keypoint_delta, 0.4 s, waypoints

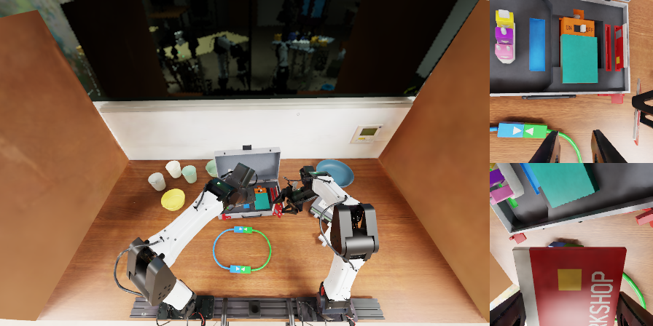R 136 751 427, -69 72 -1, 66 64 -39, 54. L -6 646 413, 26 84 48, 94 -33 6, 21. Camera 878, -2 74 68, 100 2 0

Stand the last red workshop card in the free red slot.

R427496547468406476424434497 L508510512510495497511499497
